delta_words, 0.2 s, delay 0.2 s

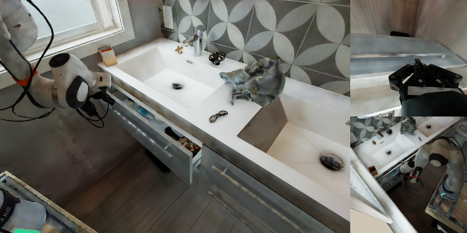R -348 535 664, 11 90 43, -80 -19 58, 1. Camera 447, -4 70 71, 100 5 0

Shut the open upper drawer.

R right 38 up 1 away 40 tipaway 2 cw 1 tipright 6 close 1
